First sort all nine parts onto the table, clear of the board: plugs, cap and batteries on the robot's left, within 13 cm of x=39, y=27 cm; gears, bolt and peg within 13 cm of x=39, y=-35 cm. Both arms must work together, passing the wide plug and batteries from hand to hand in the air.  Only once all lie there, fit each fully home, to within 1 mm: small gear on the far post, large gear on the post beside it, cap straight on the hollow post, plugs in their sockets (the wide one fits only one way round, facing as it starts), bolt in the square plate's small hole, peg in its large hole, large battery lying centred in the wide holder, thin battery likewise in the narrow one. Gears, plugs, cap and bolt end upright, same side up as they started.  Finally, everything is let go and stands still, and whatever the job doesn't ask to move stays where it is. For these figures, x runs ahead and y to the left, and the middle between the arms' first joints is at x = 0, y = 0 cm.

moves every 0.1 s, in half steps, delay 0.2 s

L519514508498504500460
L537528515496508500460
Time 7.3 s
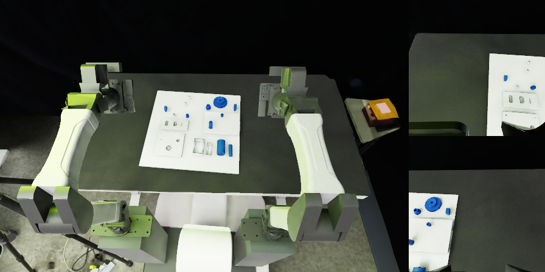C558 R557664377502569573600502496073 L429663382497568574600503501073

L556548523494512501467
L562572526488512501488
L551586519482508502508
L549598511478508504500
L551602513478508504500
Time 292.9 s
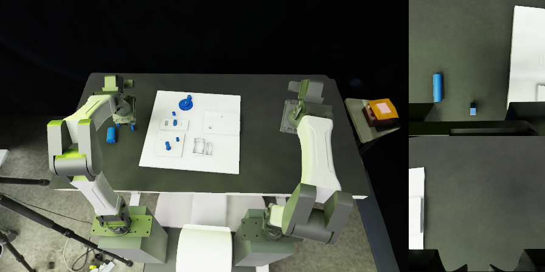C558 R571677365510582556598503478029 L423703392495587548600503503026

L501528484494504497500
L503528484492504497500
L504528482492504497500
L504528482492504497500
L504528482492504497500
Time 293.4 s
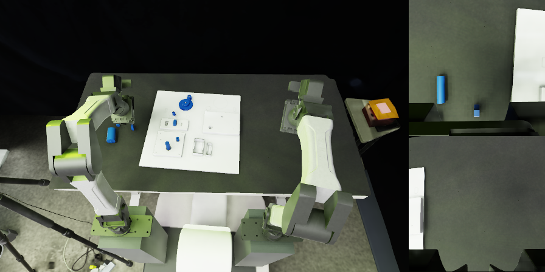C558 R571677365510582556598503478029 L423703392495587549600504503026

L503524484492502499500
L503518490
L502512496
L502508496
L502504498
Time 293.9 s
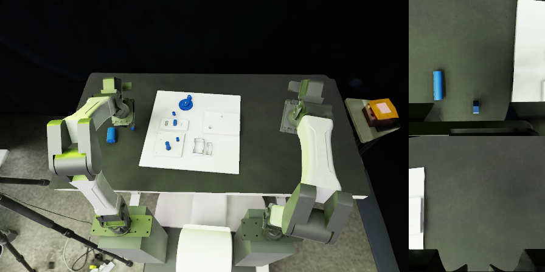C558 R571677365510582556598503478029 L423706390497589546600503502026

hold
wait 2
L503502516
L503502528
L501498532
L501486538504500500500
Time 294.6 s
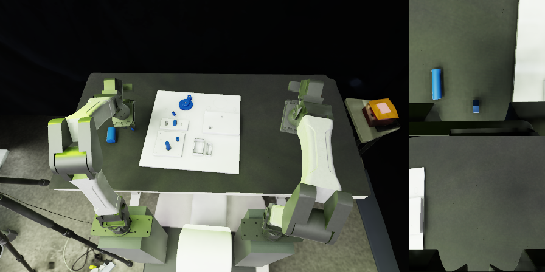C558 R571677365510582556598503478029 L423709390497590543600503502026

L502480540506500501500
L503488534504502500500
L504494526500502500500
L504492522
L502490522
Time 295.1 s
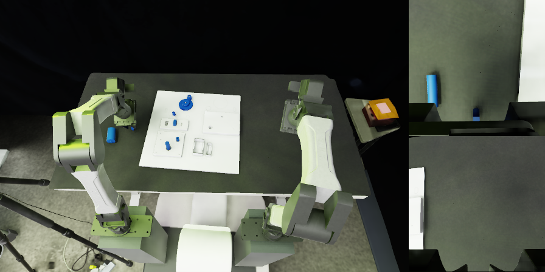C558 R571677365510582556598503478029 L423712393497591541600503501026

L502488520504502500500
L504488520
L504490520502502500500
L502490520
L504486520
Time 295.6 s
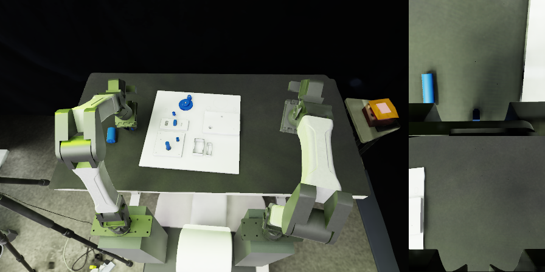C558 R571677365510582556598503478029 L423715392497592538600503501026

L504480520
L504480520506502501500
L504480522506502501500
L502478522506502501500
L504478522506502501500
L502482518
L503490510
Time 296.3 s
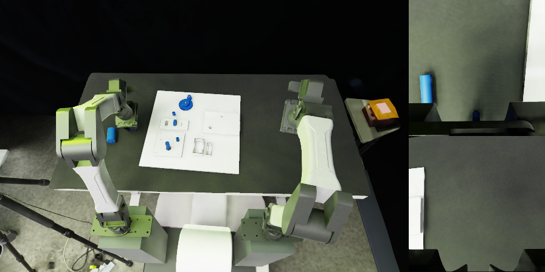C558 R571677365510582556598503478029 L423714394497592538600503501026

L500496502
hold
hold
L500498502500500500474
L500498502500500498474
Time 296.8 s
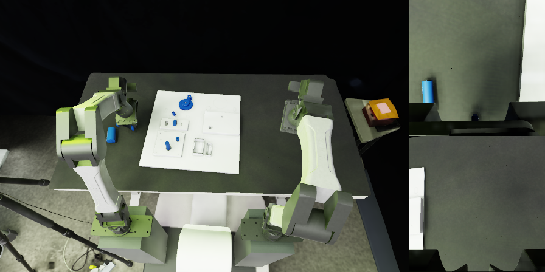C558 R571677365510582556598503478029 L423713395497592539600503500026

L500498502502500498489
L500502500500500500494
L498502498500500500494
L498502498500498500494
L502478498498500502494
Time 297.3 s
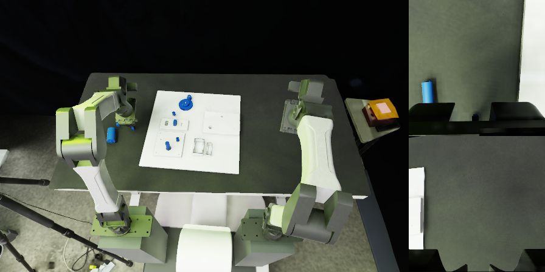C558 R571677365510582556598503478029 L423713395498592540600503500007

L504456498
L535436507497504506494
L569424518501506510494
L588440522501506512494
L587464520501500510494
L573488513497496512494
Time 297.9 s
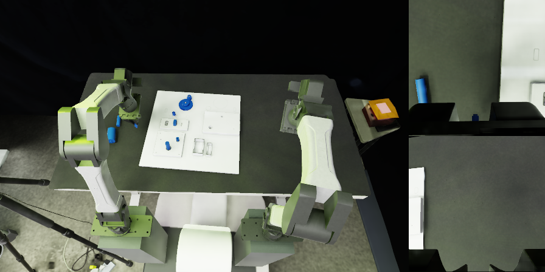C558 R571677365510582556598503478029 L434703395499594535600504492007

L540504504495492510494
L542508506495492512494
L545504508495494510494
L551502513497494510494
L543504508499494508494
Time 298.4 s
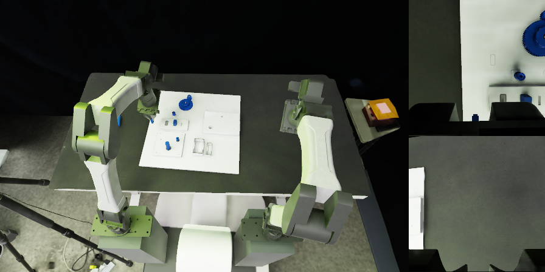C558 R571677365510582556598503478029 L448702397495595531599508489007

L532508507499494508494
L520512506499494508494
L518516506499494508494
L516514503499494508494
L514512503499494508494
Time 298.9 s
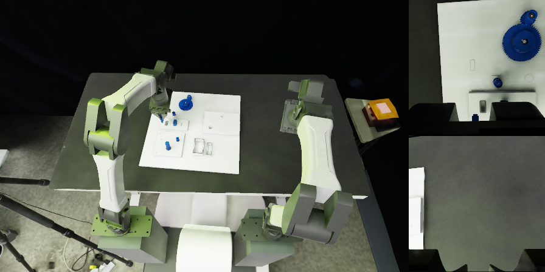C558 R571677365510582556598503478029 L456704398494595530599511487007

L508508505499494506494
L502510504501496506494
L498514504502496504494
L498518502502496504494
L498518502500496504494
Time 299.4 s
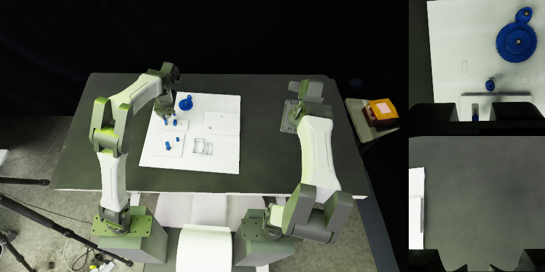C558 R571677365510582556598503478029 L459705398492595529598512487007

L494520495497496506494
L495518493497496506494
L494514495497496506494
L494512495499496506494
L494512495499496506494
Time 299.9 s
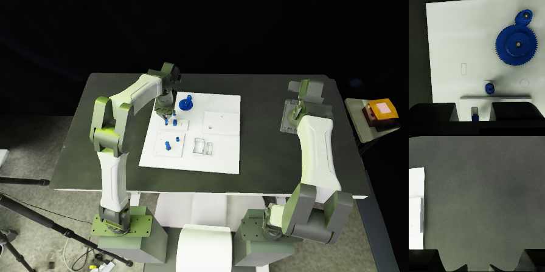C558 R571677365510582556598503478029 L459706399493595530599512487007

L496510496
L497510494
L497510494
L497508494
L498504496
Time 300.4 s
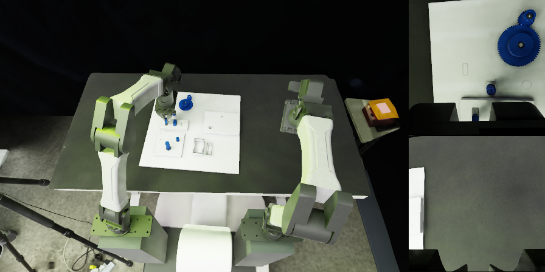C558 R571677365510582556598503478029 L459707399490595530598514489007

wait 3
L500502500
L500504500
L500506500
L500506500498500502494
L500506500
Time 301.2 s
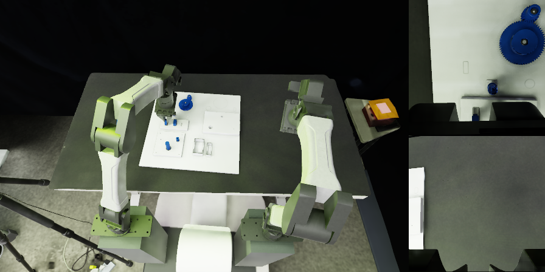C558 R571677365510582556598503478029 L458708398489595529598514489007

L500506500
L500502500
L500504500498500500494
L500506500
L500506500
L500506500
L500506502
L500508502
L502508504
L501506506
L501506506
L501506506
L501506506
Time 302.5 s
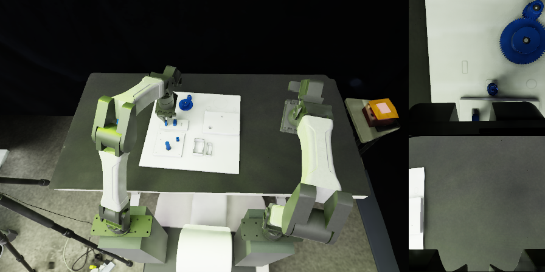C558 R571677365510582556598503478029 L458709398489595529598515489007

L501506506
L502506504
L502506504
L502506504
L502506504
L502506504
L499506506
L497508508496498500494
L499508510
L501508510
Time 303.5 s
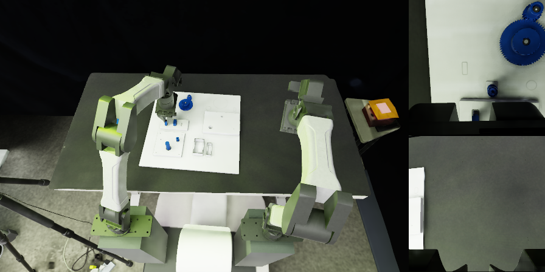C558 R571677365510582556598503478029 L459709398489595528598515489007

L501508510
L501508508
L501506508
L503506508
L503506508
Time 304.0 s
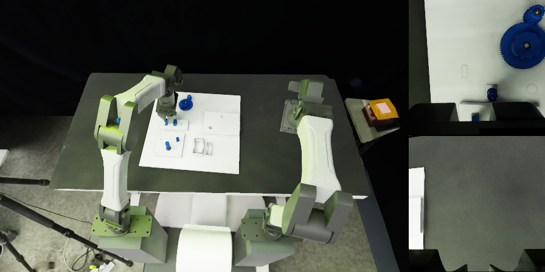C558 R571677365510582556598503478029 L459710400488595528598516489007

L503502510
L503500510
L503500510
L503502510
L503502510
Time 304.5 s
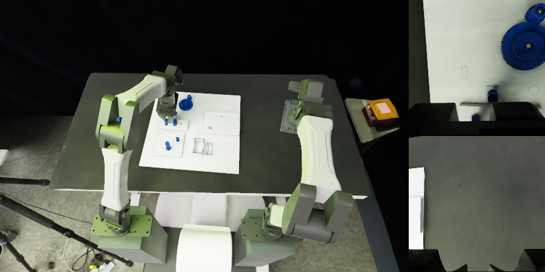C558 R571677365510582556598503478029 L459711400487595527598516489007

L503502510
L503500510
L503500510
L503500510
L502502504507500495494
L498502500511500493494
L496502496511500491494
L497504494511500489494
L497504494513500487494
L495504491516500483494
L495504491514500481494
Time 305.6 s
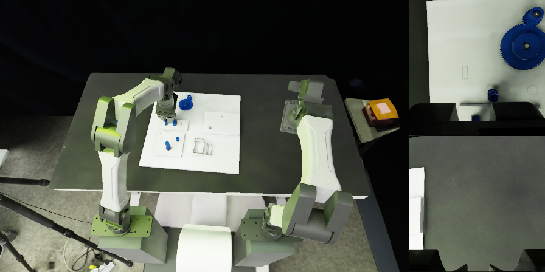C558 R571677365510582556598503478029 L458711400490593535599514490007

L495504491514500481494
L495502491514502481494
L495502491507502487494
L497502492501502490494
L497502492499502494494
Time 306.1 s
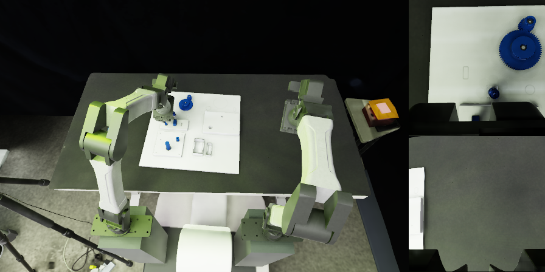C558 R571677365510582556598503478029 L458712399499589546599506492007

L497502492
L497502492
L497502492
L497502492
L497502492
L497502492
L497502492
L497502492498502496517
L497502492498502496517
L497502492498502496516
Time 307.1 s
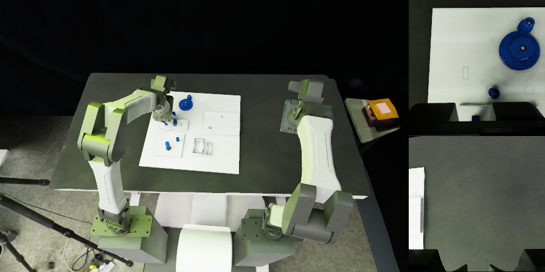C558 R571677365510582556598503478029 L458712399499589546600505492008

L501498494499502494500
L501498494
L501498494
L502484498504500496523
L504470502510500497523
L510458503514500495513
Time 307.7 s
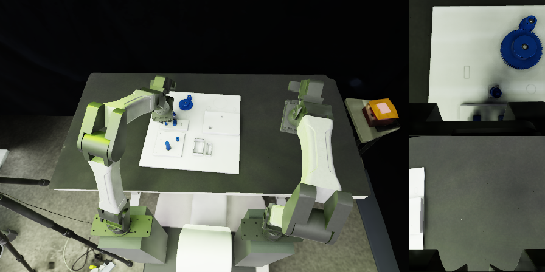C558 R571677365510582556598503478029 L456712399498589546600506492034

L524448500519504492500
L522436500521504490500
L516422501523502490500
L494414503517498491500
L476414500509496493500
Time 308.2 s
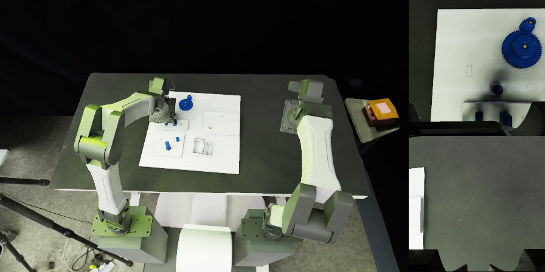C558 R571677365510582556598503478029 L457709398499586551600505492047

L451430489501494494500
L430436496501492494500
L431434504505492494500
L432438500505496494500
L432444496505498494500
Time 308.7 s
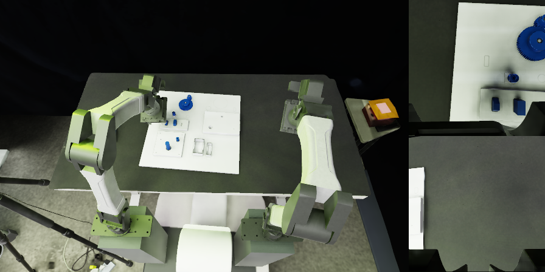C558 R571677365510582556598503478029 L446706393496590544600504499047

L426448493503498494500
L450450499506502497500
L450454495504502498500
L442456493502502498500
L427456487500500498500
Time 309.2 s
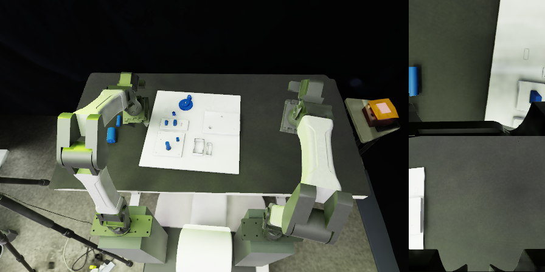C558 R571677365510582556598503478029 L433705390496593537600503504047

L442454501506500499500
L444454503506500499500
L438454502504500498500
L430456500502500500500
L441458509508500501500
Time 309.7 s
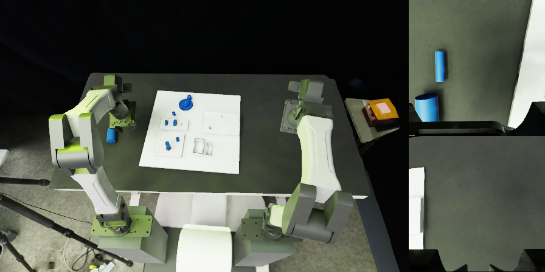C558 R571677365510582556598503478029 L420706384496596528600502508047

L451468510506502501500
L457474506502504500500
L455478506502502500500
L459480508502502500500
L465480509
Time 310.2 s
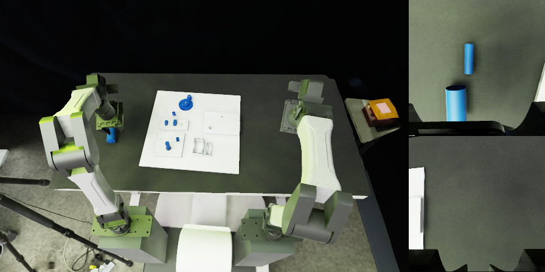C558 R571677365510582556598503478029 L409705381495597525599502512047

L477476514506504501500
L482480516506504501500
L486484519506502501500
L486490517
L484492517506500503500
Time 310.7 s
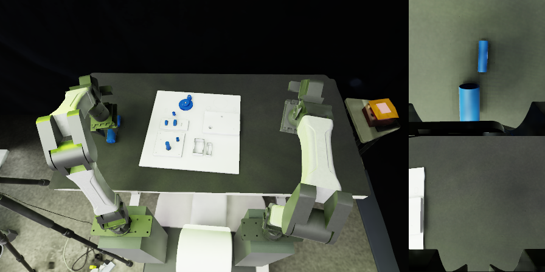C558 R571677365510582556598503478029 L406706380495597523599502512047

L482492518506500503500
L482492516
L484488517
L486482517508502503500
L488482517508502503500
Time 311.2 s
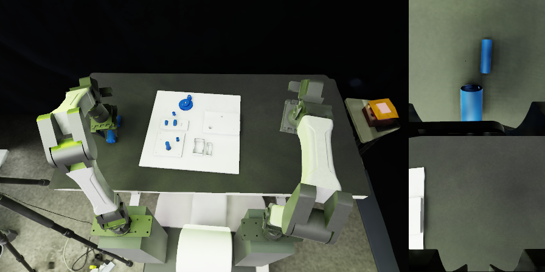C558 R571677365510582556598503478029 L404708380495598521599502513047

L488482517508502503500
L488480517508502503500
L490482517508502503500
L493484515506502501500
L497488510
L498492504
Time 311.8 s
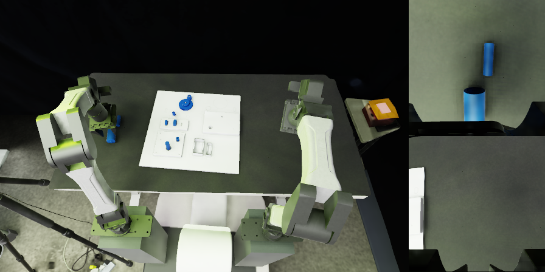C558 R571677365510582556598503478029 L403707382494597523599503512047

hold
L502500498
L502498498
hold
hold
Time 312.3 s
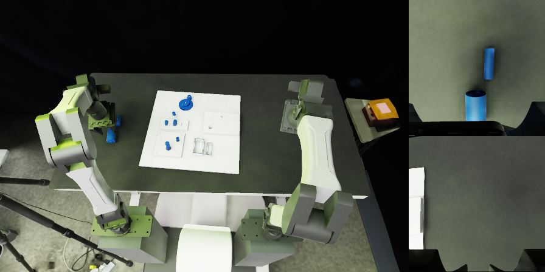C558 R571677365510582556598503478029 L403706383495597525599503511047

hold
hold
L501502508
L501502516
L501510514498502500500
L503522506494502499500
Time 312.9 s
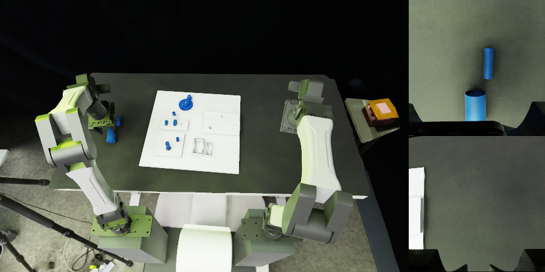C558 R571677365510582556598503478029 L403705384495597526599502511047

L506528497490502499500
L506528497490504499500
L504520498492502499500
L504520498494502501500
L504520498494502501500
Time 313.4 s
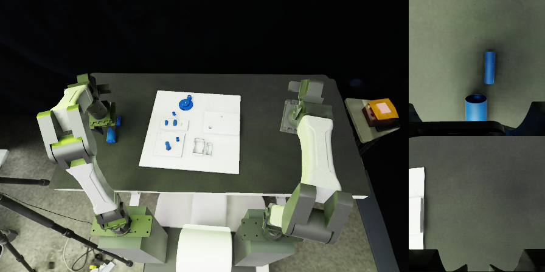C558 R571677365510582556598503478029 L402708384496597522599502511047

L504520496494502501500
L502522496494502501500
L502520496494504501500
L502518496494504501500
L502514498494502501500
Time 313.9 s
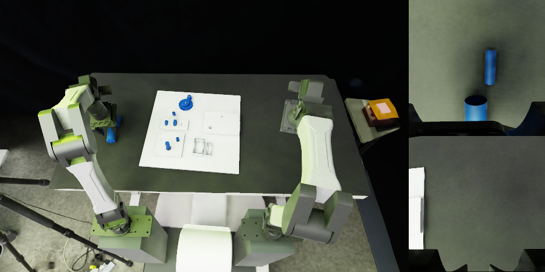C558 R571677365510582556598503478029 L403710384496598520599502511047

L504512498
L504510498
L502508498
L502508498
L502506498
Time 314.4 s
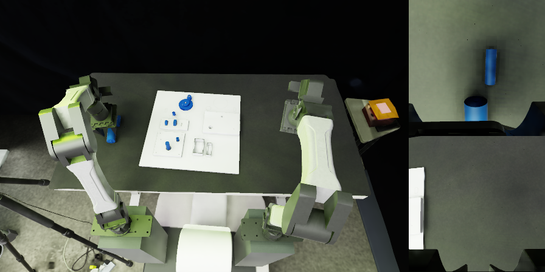C558 R571677365510582556598503478029 L403711384497598519599501510047

hold
hold
hold
hold
L500500500500500500460
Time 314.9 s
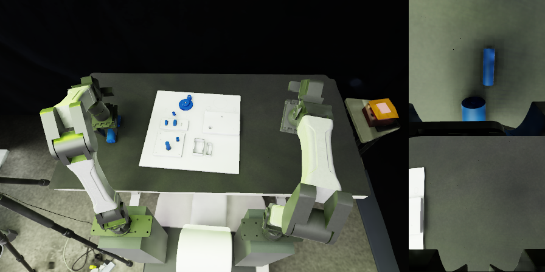C558 R571677365510582556598503478029 L403712384497598518600502509047

L500500500500500500460
L500500500500500500468
L500500500500500500473
L500502500500500500473
L500500500500500500473
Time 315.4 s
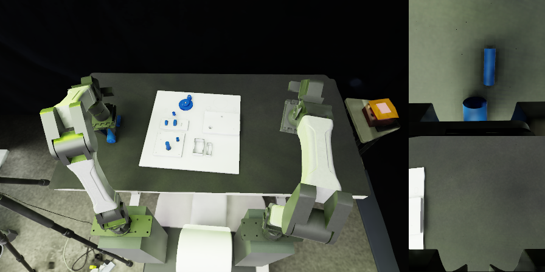C558 R571677365510582556598503478029 L403712383496598518600502509029

L502474500
L502446500
L508406505504504500490
L513376511508506501490
L537386509512508501490
L557406509518508504490
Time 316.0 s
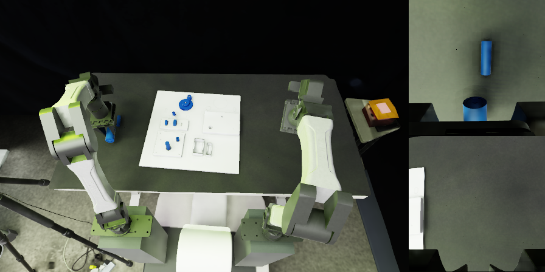C558 R571677365510582556598503478029 L405703381498599510600501508029

L570426498516506501490
L579446491510502501490
L579462487510498501490
L584472484508498501490
L560480479506496499490
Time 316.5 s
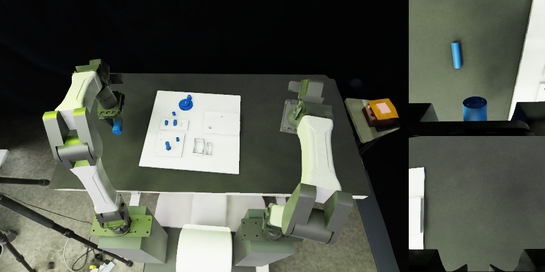C558 R571677365510582556598503478029 L419692383498599515600502500029

L558484477504496498490
L564488476
L577486473506498501490
L564486478506498499490
L562484480506496499490
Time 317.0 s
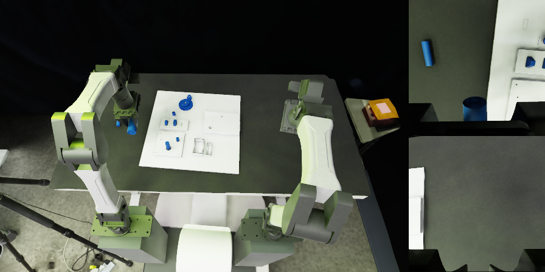C558 R571677365510582556598503478029 L434692380499599515600502497029

L564486480506496499490
L574486477506496499490
L560486479506496499490
L558486481506496499490
L562486482506496499490
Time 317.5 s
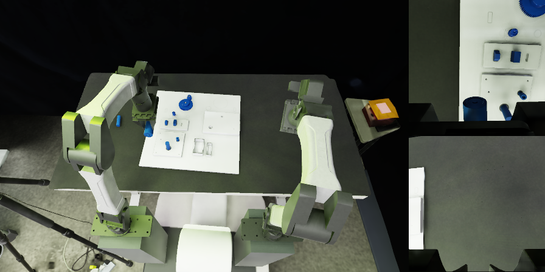C558 R571677365510582556598503478029 L450691377499599516600502494029

L572486480506496499490
L560486485506496497490
L561486490506496497490
L567486492506496497490
L579486495506496499490
